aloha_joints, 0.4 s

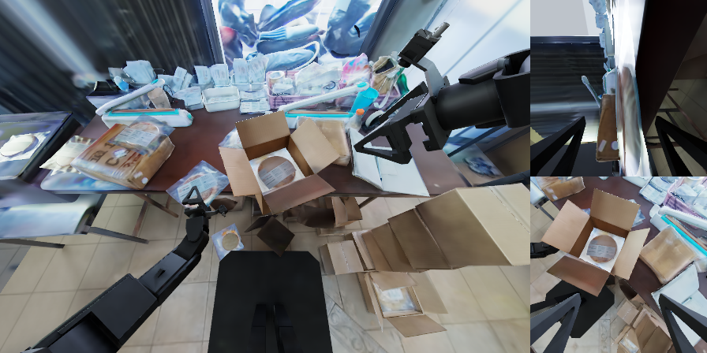R joints -65 66 60 -139 -83 -24 68, 439 -180 376, 40 42 -82, 72 -69 -1, 100. L joints -9 -27 -34 72 -66 35 -36, 465 290 14, 97 22 -8, -8 -1 -100, 89. Torso joints 48. Base. Camera 219 23 588, 50 1 -87, 1 -100 0
[-0.150, -0.463, -0.585, 1.258, -1.149, 0.607, -0.635, 0.89, -1.131, 1.148, 1.049, -2.425, -1.455, -0.417, 1.184, 1.00, 0.048, 0.000, 0.000, 0.000]

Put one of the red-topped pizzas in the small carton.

[-0.150, -0.459, -0.585, 1.252, -1.149, 0.615, -0.633, 0.49, -1.131, 1.148, 1.049, -2.425, -1.455, -0.417, 1.184, 1.00, 0.048, 0.000, 0.000, 0.000]
